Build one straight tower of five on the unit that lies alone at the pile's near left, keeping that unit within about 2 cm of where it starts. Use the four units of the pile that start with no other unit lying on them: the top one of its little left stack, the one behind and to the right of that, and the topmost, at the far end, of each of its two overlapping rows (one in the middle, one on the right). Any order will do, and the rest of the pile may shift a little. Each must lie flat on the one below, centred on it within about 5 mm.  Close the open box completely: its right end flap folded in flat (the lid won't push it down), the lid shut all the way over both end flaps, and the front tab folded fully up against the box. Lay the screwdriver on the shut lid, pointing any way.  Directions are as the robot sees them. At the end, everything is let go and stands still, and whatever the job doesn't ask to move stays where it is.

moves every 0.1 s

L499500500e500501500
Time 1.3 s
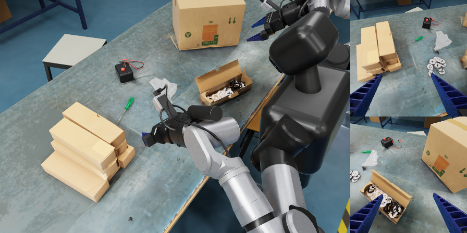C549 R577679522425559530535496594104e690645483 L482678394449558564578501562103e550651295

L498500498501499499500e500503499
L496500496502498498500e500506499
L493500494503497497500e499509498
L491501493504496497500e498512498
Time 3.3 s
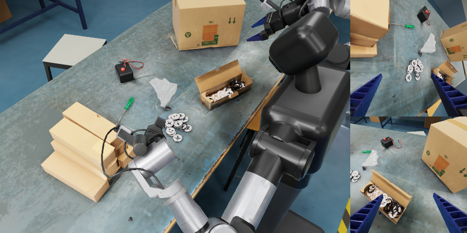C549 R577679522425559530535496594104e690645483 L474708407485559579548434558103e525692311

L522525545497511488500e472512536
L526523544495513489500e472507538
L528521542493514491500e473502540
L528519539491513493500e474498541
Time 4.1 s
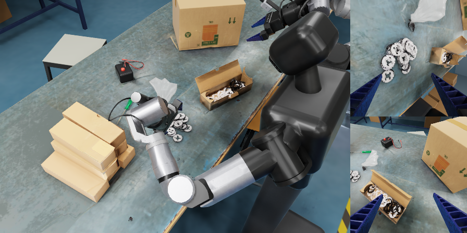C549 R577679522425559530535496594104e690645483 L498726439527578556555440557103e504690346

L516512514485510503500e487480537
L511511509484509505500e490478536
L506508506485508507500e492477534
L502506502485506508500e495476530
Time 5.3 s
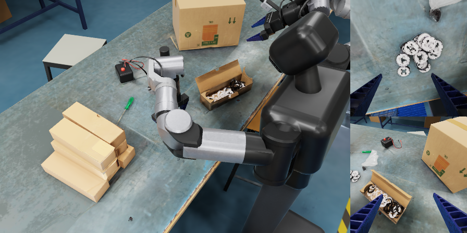C549 R577679522425559530535496594104e690645483 L495728439503600503576496565103e500665376

L493495498496500505500e502492506
L495497498498499503500e501495504
L498499499e500498501
hold
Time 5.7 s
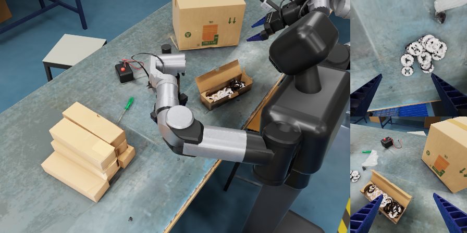C549 R577679522425559530535496594104e690645483 L493727438500600500575500566103e500663378

hold
hold
hold
L500515501500501500460
L500530501500501500460
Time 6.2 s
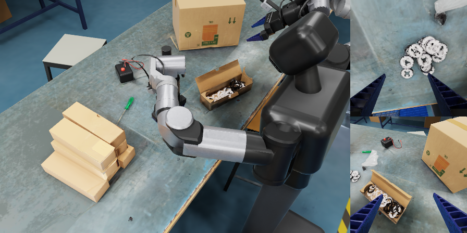C549 R577679522425559530535496594104e690645483 L493729439499600501576500566089e500664378

L501535499499501499460
L501532499499501499477e500507500
L500521499499501500489e500501500
L499511498
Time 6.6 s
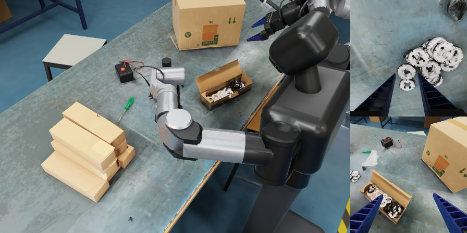C549 R577679522425559530535496594104e690645483 L493742439500600500577500564048e500668378

L499505501
L500505500
L500503500500500500486
L500501500500500500486
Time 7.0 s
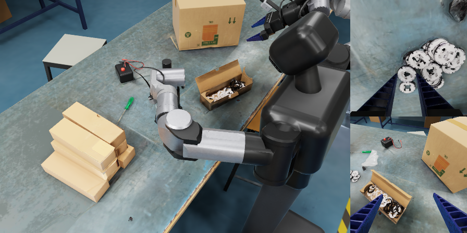C549 R577679522425559530535496594104e690645483 L493743439500600500577500564039e500668378

L500501500500500500492
hold
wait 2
L501490498500496500507
L503479497500493500500
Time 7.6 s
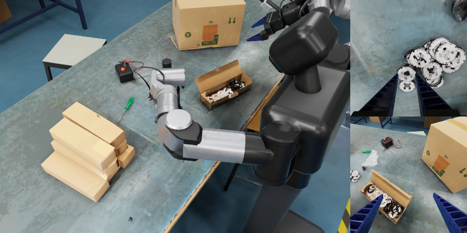C549 R577679522425559530535496594104e690645483 L493741438500600499574500567037e500667376

L508482491501480500500
L514492485501467500500
L516499480500464500500e497489476
L517499481500465500500e498488477
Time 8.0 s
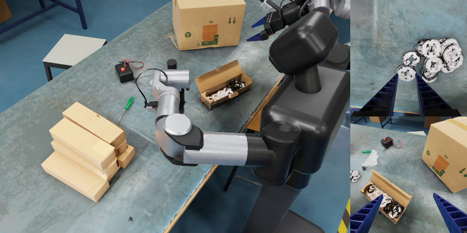C549 R577679522425559530535496594104e690645483 L499738432500600500533500594037e499664369

L509500488500482500500
L504500497
hold
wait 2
L501505500
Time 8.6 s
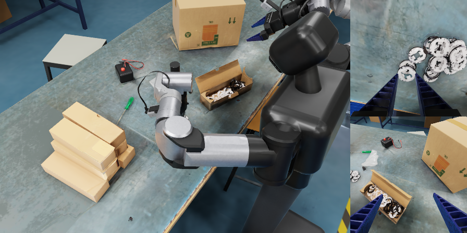C549 R577679522425559530535496594104e690645483 L500738430500600500524500597037e499663366

L502510500
L501511500
L501510500
L500507500
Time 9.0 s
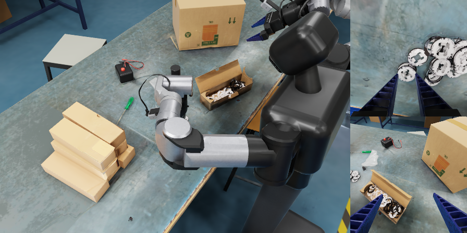C549 R577679522425559530535496594104e690645483 L501742430500600500524500597037e499664366

L500505499
L500503500500500500514
L500501500499500500511
L500500501499500500505
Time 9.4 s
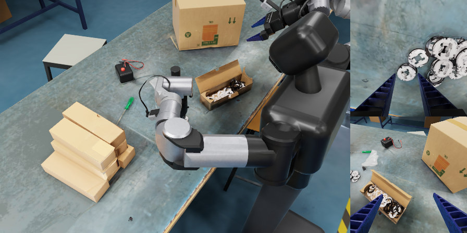C549 R577679522425559530535496594104e690645483 L501743430500600500524500597047e499665367

hold
hold
hold
L499489501500498500500
L499477502501497500500
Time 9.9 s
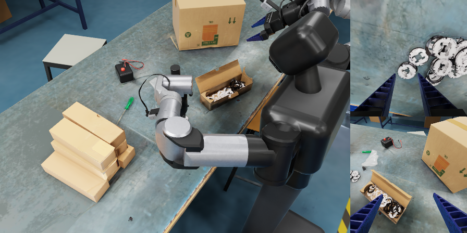C549 R577679522425559530535496594104e690645483 L501742430501600499523501597047e499664367

L492479514504483497500
L487488524506470494500
L485495528507465494500
L485497529508464493500
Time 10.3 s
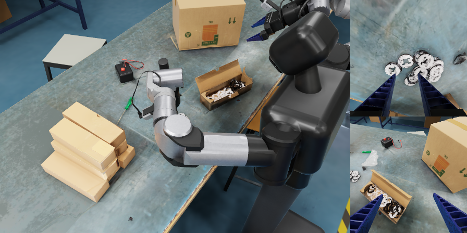C549 R577679522425559530535496594104e690645483 L496736439506599510479492597047e499663368

L486498527507466493500
L486499526506468494500
L493499516504483496500
L498499504502497499500
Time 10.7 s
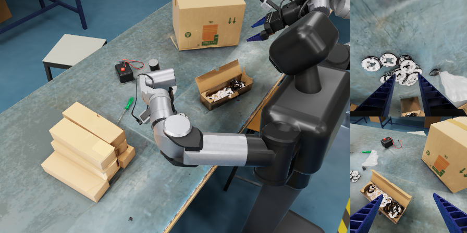C549 R577679522425559530535496594104e690645483 L491736447508598519446488584047e499665369

hold
hold
hold
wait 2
L501510504
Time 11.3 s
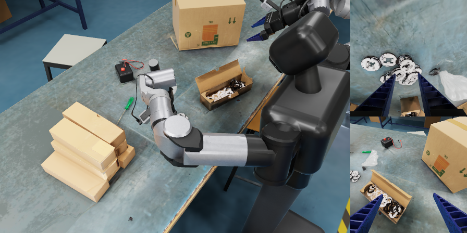C549 R577679522425559530535496594104e690645483 L491736447508598520447487584047e499665369

L502520506
L502518504
L500512501
L500507501
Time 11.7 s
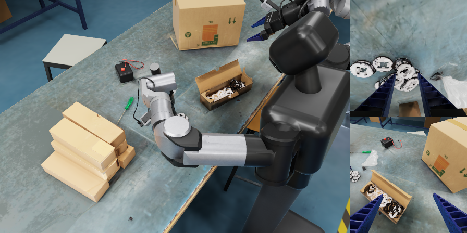C549 R577679522425559530535496594104e690645483 L492741449508598520447487584047e499668371

L501506499
L500503500499500500486
L500502499499500500486
L500501499500500500492
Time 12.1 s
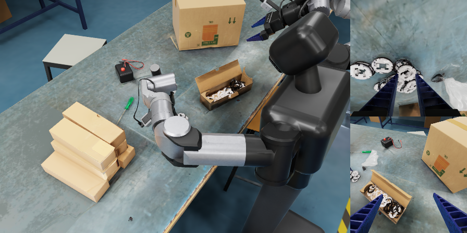C549 R577679522425559530535496594104e690645483 L492743449508598520447488584037e499668371

hold
hold
hold
L501489495499501501506
L502477490498503501500
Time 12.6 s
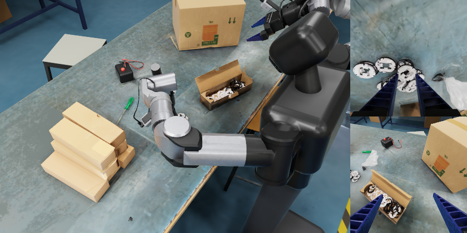C549 R577679522425559530535496594104e690645483 L492740447508598518448489584037e499667370

L511482475493513504500
L519493462489521507500
L521500460489520507500
L518500464491518506500
